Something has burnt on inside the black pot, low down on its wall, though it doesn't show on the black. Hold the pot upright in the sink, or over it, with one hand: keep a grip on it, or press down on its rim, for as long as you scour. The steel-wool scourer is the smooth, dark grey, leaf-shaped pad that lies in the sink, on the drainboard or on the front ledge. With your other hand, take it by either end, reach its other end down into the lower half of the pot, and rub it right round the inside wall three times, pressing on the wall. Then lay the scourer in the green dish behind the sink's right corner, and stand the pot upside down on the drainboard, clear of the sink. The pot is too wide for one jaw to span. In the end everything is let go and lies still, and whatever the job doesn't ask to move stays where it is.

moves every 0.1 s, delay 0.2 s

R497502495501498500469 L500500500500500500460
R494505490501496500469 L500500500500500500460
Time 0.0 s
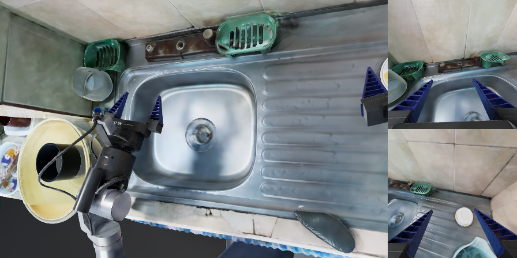C565 R530619285482557580598500521103e554621189 L394651292517526595598503482103e376644161

R490510480503493500481 L496499497499500500460
R486513473504490500500e493515462 L491497494498501500461e474492497
R491510480502494500500e496509472 L491497495499500500473e473491497
R491510481503494500500 L489497492498501501489
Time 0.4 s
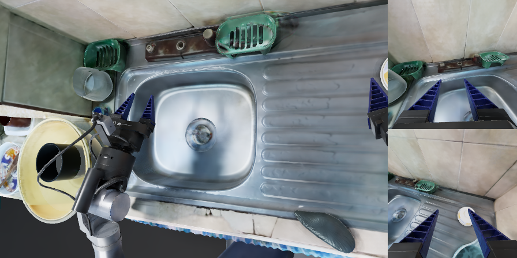C565 R527621280475555580595499530073e552625182 L394650291517527595598502481051e375644161

R486512475504490500500 L486496488497502500500
R486516469504490500500 L478493487496502501500
R493509482503495500500 L486496492
R492509482502494500500 L483494489497501501500
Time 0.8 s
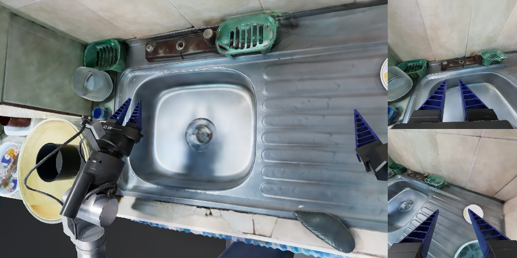C565 R521626271465551579591497542073e548629169 L388649288519530593598501479032e363639159

R486511476504490499500 L477493483496501500500
R485516470503490500500 L469491481495501501500
R492510481502495500500 L481494488497501501500
R493509481502495500500 L480493488497501501500
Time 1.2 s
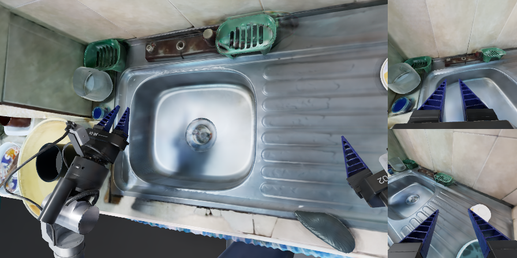C565 R516631261456548576585493553073e541633158 L381646282522536591597500477032e353631156

R488512475503491500500 L476492483495502500500
R486516470503490500500 L468490481495502502500
R493510482501495500500 L480495489497501502500
R496511482498496499500 L479497488496500501500
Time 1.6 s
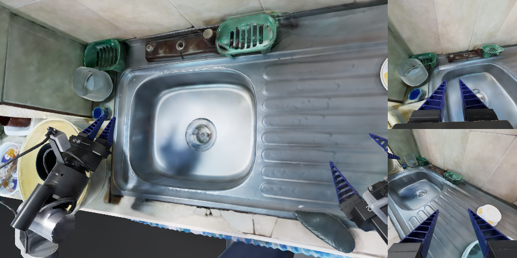C565 R510635252447545572578490562073e534634148 L372643277524541588597498474032e342619151

R494515475498493498500 L475495482495501500500
R494518470497492498500 L467494479494501502500
R498519471494494498500 L467496478494500502500
R501520471492495496500 L467497478494499503500
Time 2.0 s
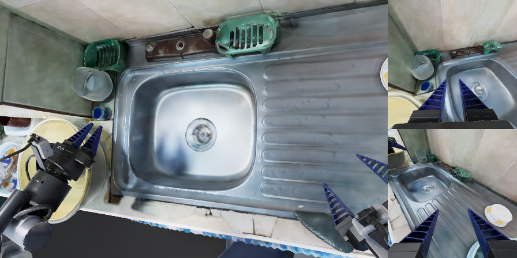C565 R507640243441546566571489570073e530632141 L363640271526546585596497472032e336604146

R503519471491495495500 L468498478494499503500
R503519471490496495500 L469498477494499503500
R504520471490496495500 L468498477494498502500
R505520471489496495500 L468499477494498502500
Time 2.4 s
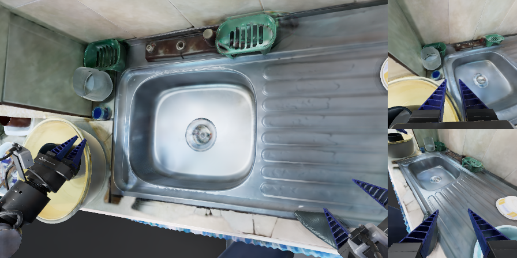C565 R507648231439556556565494576073e529628135 L351639262525554581596498472032e335591140

R505520471489496495500 L468499477494498503500
R504520472489496495500e511481488 L470499476494498503500
R503518474490496495500e513479488 L473498479495498502500
R502512482493498497500 L481499486497498501500
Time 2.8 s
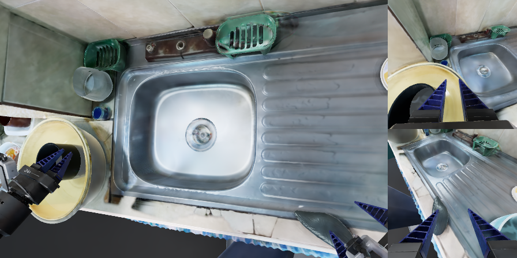C565 R509656219441568543560502580073e531624131 L339639253522561576596499473032e337588136

R501510486495498498500 L484499489497498501500
R502510486495498497500 L486499488497499501500
R502509486494498497500e509486495 L486499489
R501507489495498498500e510485495 L488500491498499501500
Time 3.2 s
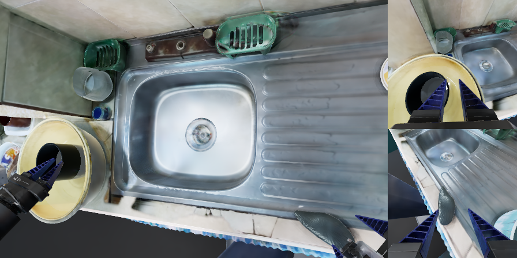C565 R509661213442574535558507581073e534619128 L333638248520565573597499475032e339587134

R500506490497498499500 L490500493
R500505493498499499500 L493499495
R501504495 L494499496499500501500
R500503495498500500500 L494500496498499501500
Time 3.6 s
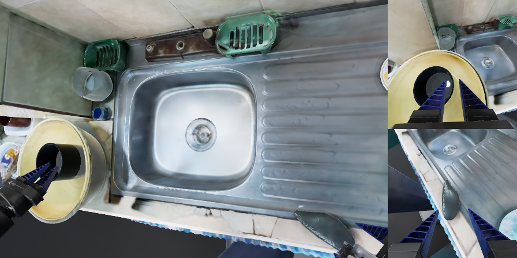C565 R510664208444578528556510582073e537615126 L328638244518567572597500475032e339587133

R500504494497499499500e506491498 L494500496
R501504494497499499500e507490498 L495500495
R501504494 L495500495
R500502496 L496500497
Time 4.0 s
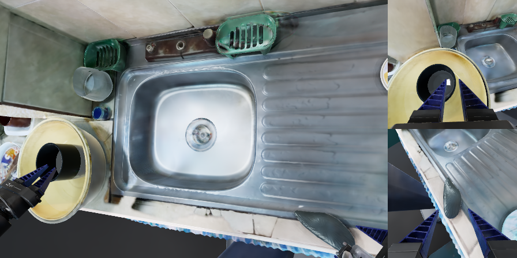C565 R510666206445579526555512583073e538613126 L326638243518569571597500476032e339586133

R500501498 L497499499
hold
hold
hold
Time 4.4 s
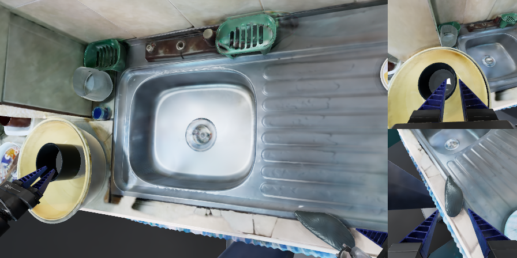C565 R510666205445580525555513583073e538612125 L325638242517569571597500476032e340586133

hold
R498502502500499500500 L502503501
R495503504500498501500 L504506502
R491506507501496502500 L507511503
R489508509501495503500 L508515505
R488509508501496503500 L508516505
R490508507501497502500 L506514504
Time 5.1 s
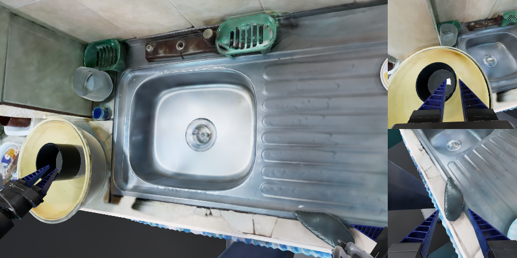C565 R508668207442578523552513585073e539614127 L326641242517569571597501476032e339587133

R491506505501497501500e505502506 L504511503
R494505504e506499505 L503508502
R496504502500498501500 L502507501
R496504502 L501507501
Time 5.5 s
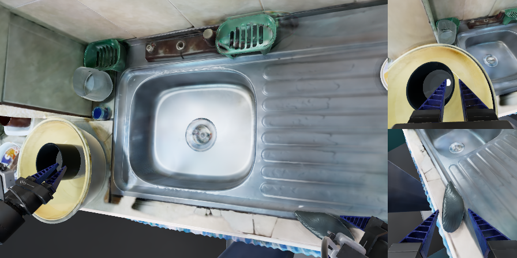C565 R504671209440577522548513587073e540616130 L328646244517569571597500476032e339589134

R496504502 L501507501
R496504502 L501506501
R497503502 L501505501
R497503502e504496501 L500505501
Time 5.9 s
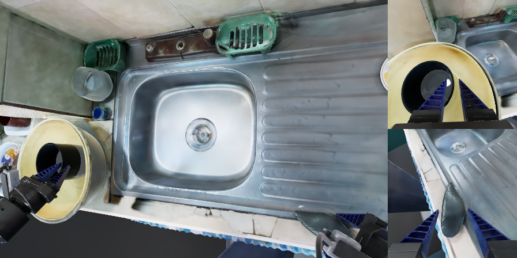C565 R502673210439576521546513588073e541616132 L328649244517569570597500476032e339590134

R498502501e505496500 L500504501
hold
hold
hold
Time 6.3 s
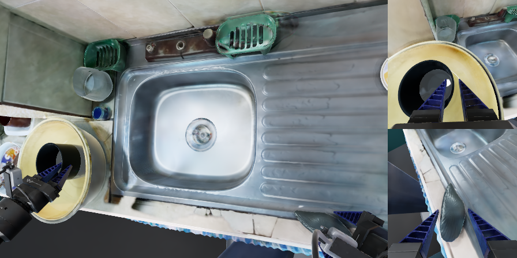C565 R501674211439576521546513588073e542616132 L328650244517569571597500476032e339591135

hold
R501500500500500500460 L500500500499500500467
R501500500500500500460 L500500500499500500467
R500500500500500500460 L500500500500500500481
R500500500500500500460 L500500499500500500493
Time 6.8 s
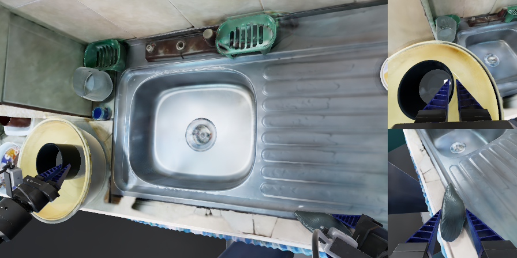C565 R501674210439576521546513588051e542616132 L328650245517569570597500476013e339591135

R500500500500500500460 L500500499500500500493
R500500500500500500460 L500500500499500500493
L500495500500501501493
L501490500501503501493
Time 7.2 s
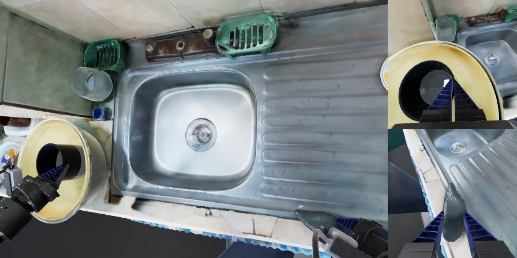C565 R502674210439576521546513588043e542616132 L328650245517569570597500476007e339591135

L502477504502505502493
L502466507503506504493
L503461510504507505493
Re506493500 L505462510504507505493
